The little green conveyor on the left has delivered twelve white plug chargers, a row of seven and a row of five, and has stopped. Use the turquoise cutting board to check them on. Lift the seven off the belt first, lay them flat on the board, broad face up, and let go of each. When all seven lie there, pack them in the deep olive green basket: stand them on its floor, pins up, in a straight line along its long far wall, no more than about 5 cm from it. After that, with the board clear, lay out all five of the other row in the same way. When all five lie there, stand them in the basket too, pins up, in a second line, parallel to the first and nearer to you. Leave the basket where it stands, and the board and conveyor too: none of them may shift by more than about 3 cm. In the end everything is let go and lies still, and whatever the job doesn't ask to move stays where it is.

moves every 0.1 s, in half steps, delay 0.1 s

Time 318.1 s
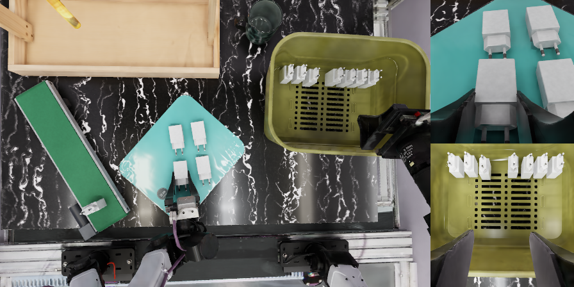C588 R583623269504564577600497497056 L482684232490518598599506509036

L497496505511492494490
L495498505509492496490
L495500503508492498490
L495500503507492496490
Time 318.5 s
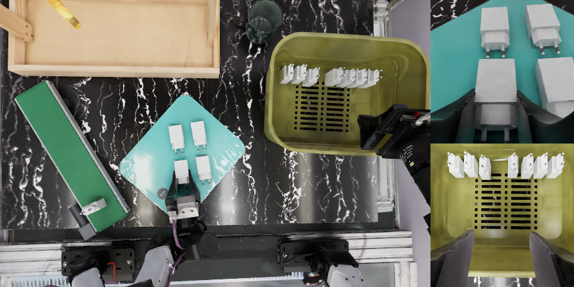C588 R583623269504564577600497497056 L482686232490516598599504510036

L495496503507492496490
L495496503506494499490
L497496503504494499490
L497496503
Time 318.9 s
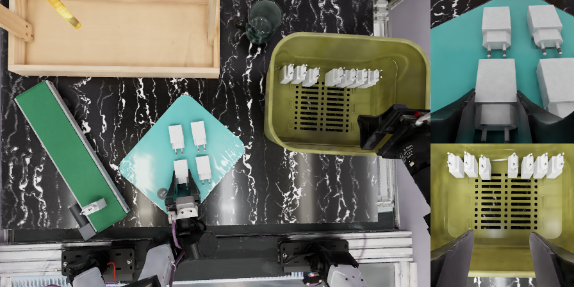C588 R583623269504564577600497497056 L482686232489515598599502511036

L497494503
L497496503
L497496503
L496496501
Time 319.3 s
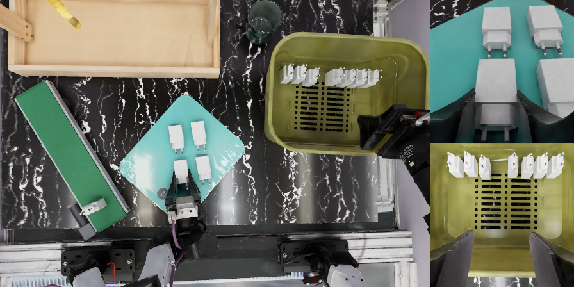C588 R583623269504564577600497497056 L482686232488515598599502512036

L496496501
L498496500
L500496502
hold
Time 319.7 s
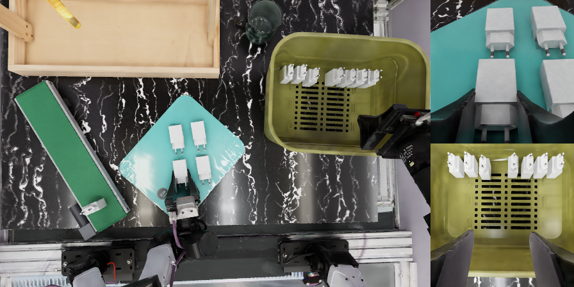C588 R583623269504564577600497497056 L482686232486514598599504513036

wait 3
L500502500
L500504500
L500504500500500498516
L500504502500500498516
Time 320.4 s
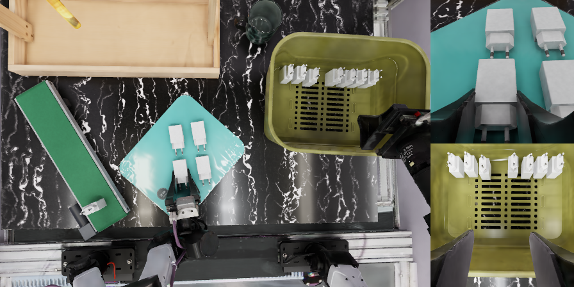C588 R583623269504564577600497497056 L482686232486514598599503513037

L500502502500500500514
hold
hold
hold
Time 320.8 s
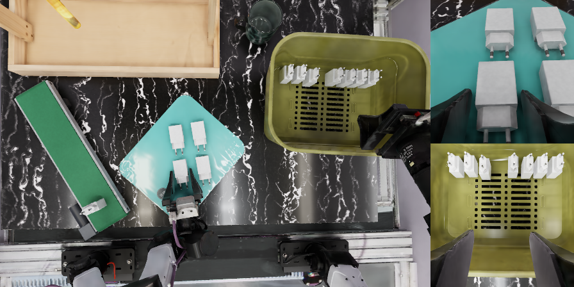C588 R583623269504564577600497497056 L482686232486514598599502514050

hold
L500458498
L498414498497502507500
L482386504491502506500
